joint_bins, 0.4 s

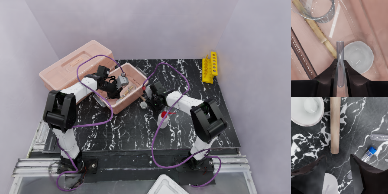R joints 31 99 62 -28 -1 -9, 313 -122 36, 35 22 -91, 64 -77 6, 41. L joints -17 111 80 -33 33 47, 394 110 67, 19 -63 -75, -95 -30 2, 10. Camera -153 -28 897, 54 -3 -84, -2 -100 2

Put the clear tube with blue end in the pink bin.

128 128 129 127 129 128 116 127 152 142 126 138 148 0
